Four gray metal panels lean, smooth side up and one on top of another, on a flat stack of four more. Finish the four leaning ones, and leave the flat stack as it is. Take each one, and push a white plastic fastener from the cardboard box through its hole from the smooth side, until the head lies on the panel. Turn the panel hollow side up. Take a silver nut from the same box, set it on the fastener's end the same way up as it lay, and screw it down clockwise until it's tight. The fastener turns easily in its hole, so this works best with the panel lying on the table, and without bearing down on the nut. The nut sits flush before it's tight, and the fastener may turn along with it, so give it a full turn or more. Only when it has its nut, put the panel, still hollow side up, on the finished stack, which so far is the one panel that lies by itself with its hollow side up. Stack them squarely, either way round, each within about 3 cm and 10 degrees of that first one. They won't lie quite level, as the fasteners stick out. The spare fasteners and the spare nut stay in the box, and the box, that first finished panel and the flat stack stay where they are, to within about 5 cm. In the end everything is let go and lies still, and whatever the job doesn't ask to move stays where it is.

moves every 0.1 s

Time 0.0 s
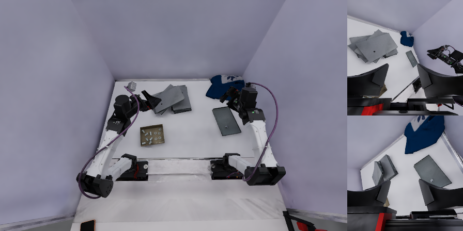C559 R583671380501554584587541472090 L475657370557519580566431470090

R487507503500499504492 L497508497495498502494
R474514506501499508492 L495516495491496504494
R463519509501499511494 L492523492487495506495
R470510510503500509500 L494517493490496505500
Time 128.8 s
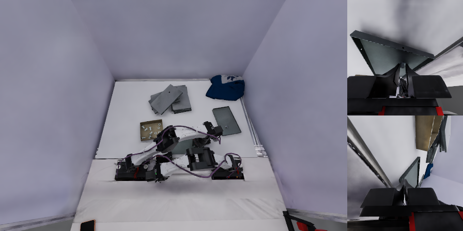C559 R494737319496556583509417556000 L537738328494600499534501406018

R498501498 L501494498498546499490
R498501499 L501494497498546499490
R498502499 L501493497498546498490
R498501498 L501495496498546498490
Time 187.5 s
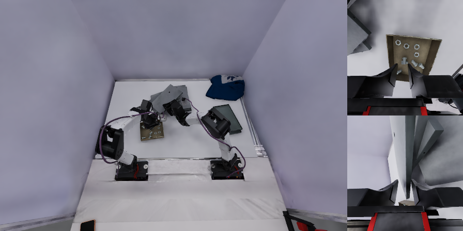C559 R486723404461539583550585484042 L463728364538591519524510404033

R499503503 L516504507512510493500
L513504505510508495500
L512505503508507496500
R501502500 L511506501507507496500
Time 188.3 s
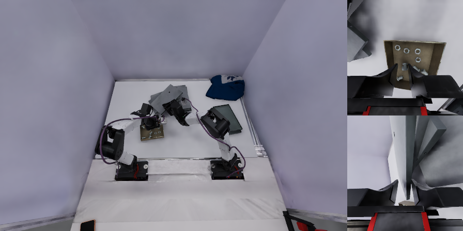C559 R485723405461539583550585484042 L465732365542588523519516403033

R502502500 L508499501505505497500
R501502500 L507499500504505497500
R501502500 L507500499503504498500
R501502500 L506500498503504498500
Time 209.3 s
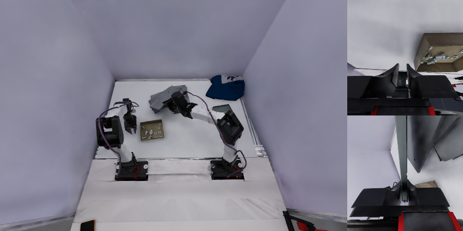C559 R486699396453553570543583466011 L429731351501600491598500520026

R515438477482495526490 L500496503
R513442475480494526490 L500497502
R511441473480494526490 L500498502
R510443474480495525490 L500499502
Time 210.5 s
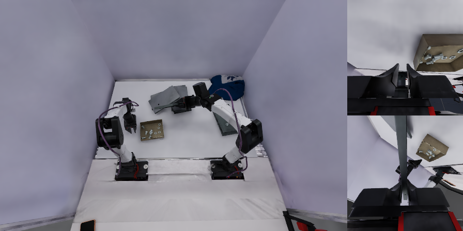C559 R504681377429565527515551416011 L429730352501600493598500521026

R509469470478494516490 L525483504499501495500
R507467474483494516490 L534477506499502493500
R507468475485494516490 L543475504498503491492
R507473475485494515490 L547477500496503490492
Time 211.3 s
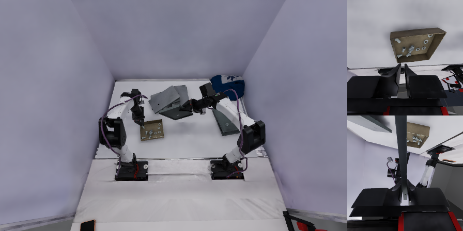C559 R512681368423564503513521403011 L449715360513599498598488515013

R510491471479495512490 L548489498492502490500
R511491471478494511490 L549491498492502490500
R510490471479494511490 L547492498493502490500
R511491471478494511490 L549494499493503490493
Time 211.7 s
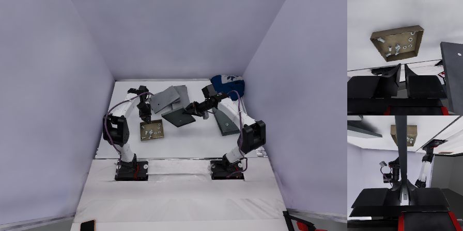C559 R516683363423563492514504401011 L461711363521598495597480513011

R511494471477494511490 L550495500493503489493
R509495473477494511490 L546497500493503490500
R505495478481495511490 L545505500493503491496
R500493484485496511490 L542511499494503491500
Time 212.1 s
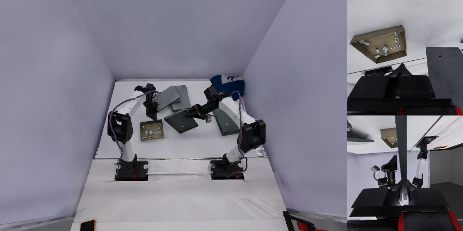C559 R520684358423562482517492402011 L473710365528596492596473511000

R497491488489498511490 L546505500493500489500
R497489491490498511490 L549496502494497486500
R497489492491499511490 L552487506495495484500
R496489492491499511490 L544487505496495485500
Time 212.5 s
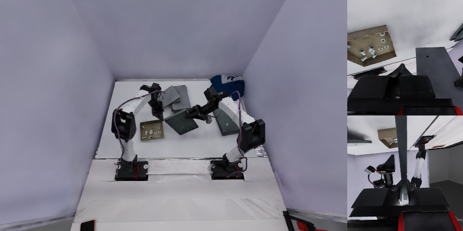C559 R520684357423560479518489402011 L484708366537592490592464515000

R496489493492499510490 L540490503495495486500
R496489495493499509490 L536493501494496488500
R496488497495499508490 L534495501494497489500
R497490498497500507490 L532495502495498490500
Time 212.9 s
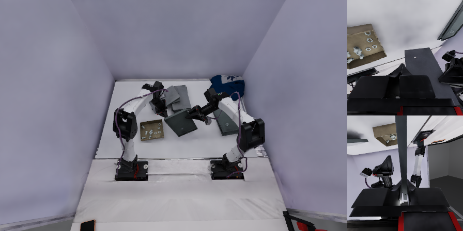C559 R519683355420555476519485403011 L492704367546588490588457521000

R497492498498500505490 L528496501496499491500
R498494499499500504490 L524498501497499492500
R499496500 L522499500497500493500
R500498500 L522500500497500493500
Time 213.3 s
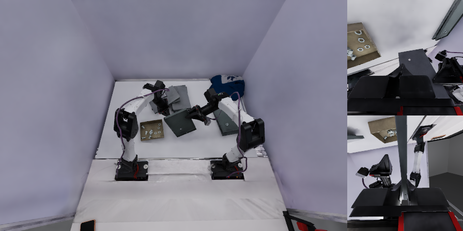C559 R519682355418551475520484403011 L496702368550586490585453524000

L522499500498501493500
L521500500498501493500
L519501500498501494500
L516502500498502495500
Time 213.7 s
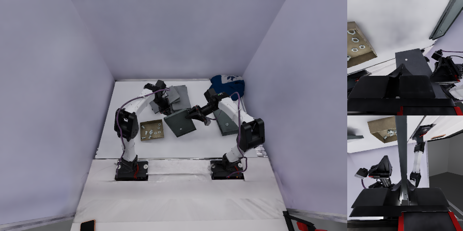C559 R519682355418551475520484403011 L498701368553584490583451526000

L514503500498502496500
L513503499498503496500
L512504498498503496500
L511504497498503496500
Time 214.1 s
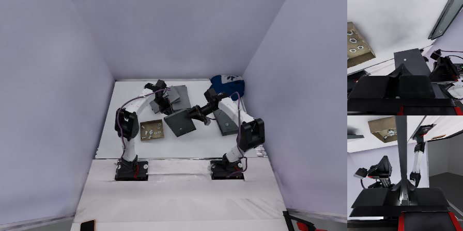C559 R519682355418551475520484403011 L500701369554584490583450526000

L510504498499503497500
L507503499
L503501500
hold
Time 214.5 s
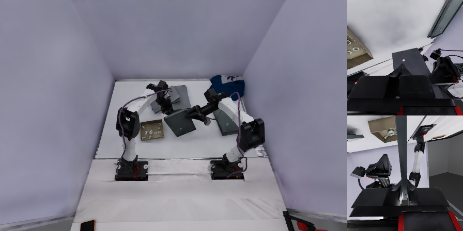C559 R519682355418551475520484403011 L502702368556582488582448525000

hold
hold
hold
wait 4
L485507497501502505514
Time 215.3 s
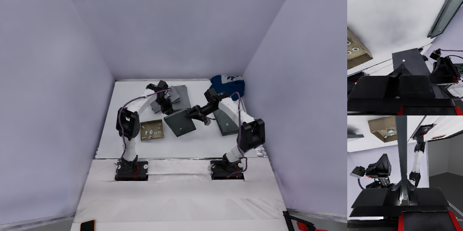C559 R519682355418551475519484403011 L502702368556582488582448525000

L471514495503504509508
L459521493503507513507
L450526489503508517500
L445523489504508518505
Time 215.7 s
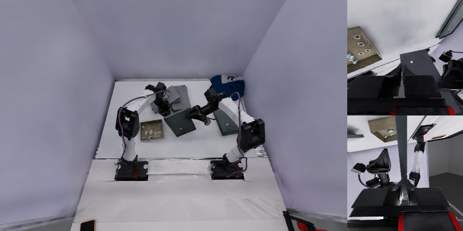C559 R519682355418551475519484403011 L495708367548587486587455518007

L443522488505509519505
L443519487506509519510
L443516487507510518507
L443516487506510518505
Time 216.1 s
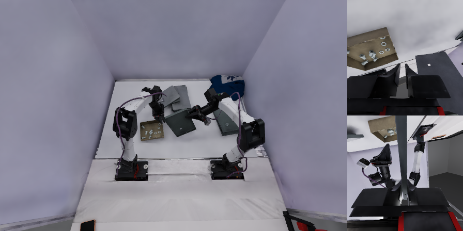C559 R519682355418551475519484403011 L481715364533593486594468510017

L443518489506510518507
L444520490506510519506
L447519491507509518505
L449519493507509517507
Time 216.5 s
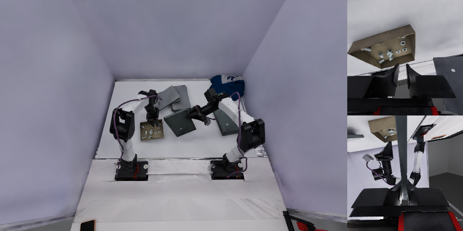C559 R519682355418551475519484403011 L468722361518597486598481500024

L453516496508508516507
L457515498507507514505
L463512498506506513500
L470511499505505510500
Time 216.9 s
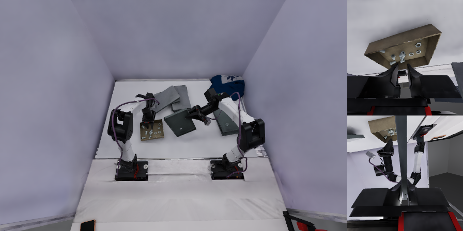C559 R519682355418551475519484403011 L458728359508599488599492493029

L476510499505504508500
L480508498504503507500
L482507498504502506500
L484505498503501506500
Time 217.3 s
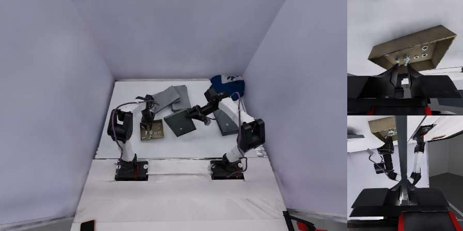C559 R519682355418551475519484403011 L455732359504599490599495490029

L484505498503500505500
L484504498503500505500
L484505497502500505500
L486502497502500505500
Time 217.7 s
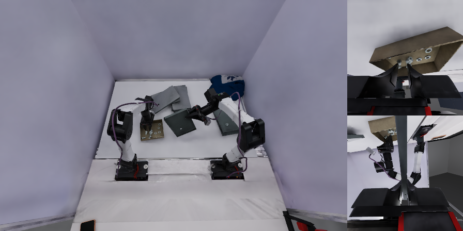C559 R519682355418551475519484403011 L454734359503600491599496489029

L488500497502500505500
L489498497501500504500
L489498496501500504500
L490498495501500504500
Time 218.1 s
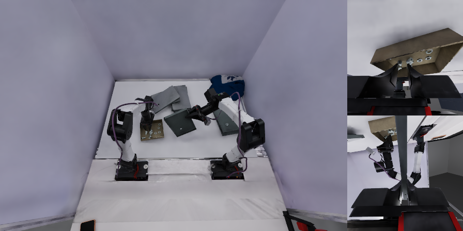C559 R519682355418551475519484403011 L453734360502600492599497488029

L490498495501499504500
L491497496500499503500
L493496498
L496498499
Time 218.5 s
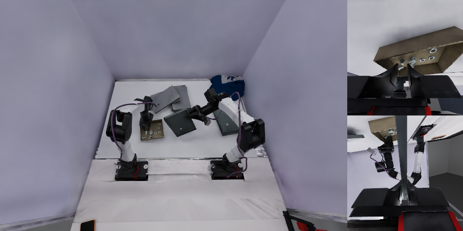C559 R519682355418551475519484403011 L451734359500600493599500489029

L498499498
L500500498
L501500498
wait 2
L500502497
L500504495
L500507494
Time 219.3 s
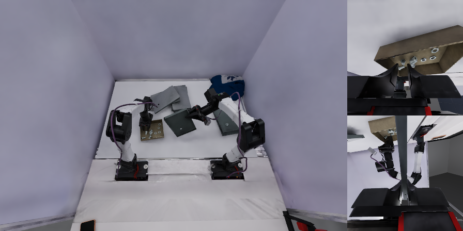C559 R519682355418551475519484403011 L451734358499600492599500489029

L500509496
L501508500
L502509503
L502510505
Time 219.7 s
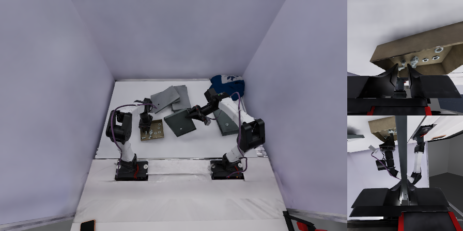C559 R519682355418551475519484403011 L450736356499600491599500489029

L502511504
L502509504
L502507504
L502506504
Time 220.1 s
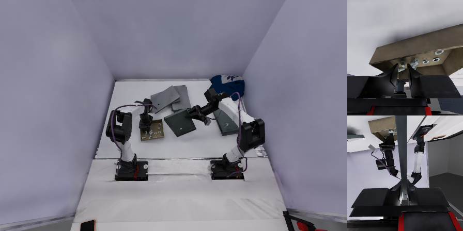C559 R519682355418551475519484403011 L450737356499600492599500489029

L502506503
L502505502
L501505500
L500504499
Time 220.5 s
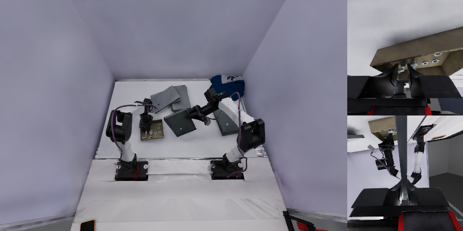C559 R519682355418551475519484403011 L451738357499600494599500489029

L500504499
L500502499
hold
hold
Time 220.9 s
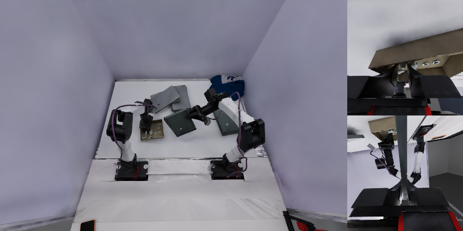C559 R519682355418551475519484403011 L450739357499600493599500489029

hold
L500499501
L500499502
L500499503
L501499503501501500500
L501498504
L501498504
L500498504
L501498504
L501498504
L501498504
L501498504
L501498504
L501498503
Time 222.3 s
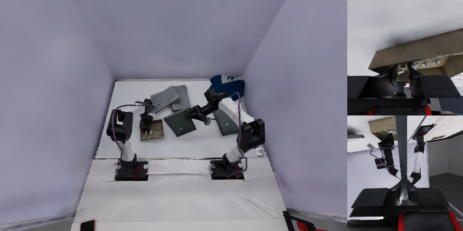C559 R519682355418551475519484403011 L450739357499600493599500489029

L501498503
L500499502
hold
hold
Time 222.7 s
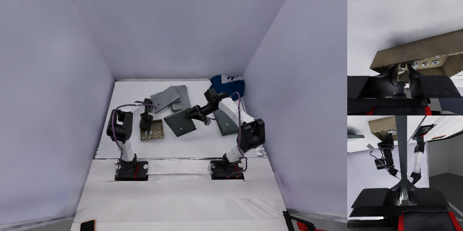C559 R519682355418551475519484403011 L451739358499600493599500489029

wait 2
L501501500
hold
L501502500499500501494
L500503500499499501494
L500503500499499501472
L500502499499499500476
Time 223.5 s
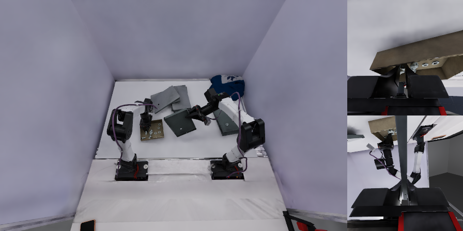C559 R519682355418551475519484403011 L451739358499600493599500489015

L500502499499499500486
L500501499499499500486
L500501499499500500486
L504483500499499499490
L507465500499498498490
L522453502497495493490
